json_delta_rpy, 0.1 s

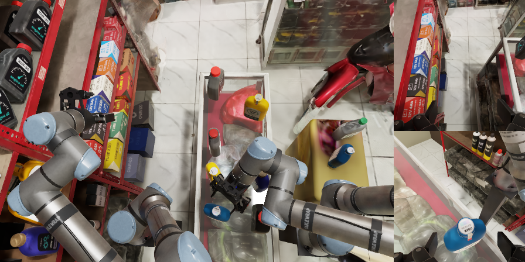R 95 11 250, -49 41 -77, 64 77 0, 88. L 370 444 435, 49 0 -87, 2 -100 1, 88. Camera 20 2 1246, 34 11 -93, 5 -99 -10

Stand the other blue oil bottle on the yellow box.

{"right": {"position": {"x": -0.4, "y": 0.3, "z": -1.1}, "grip": 0.98}}
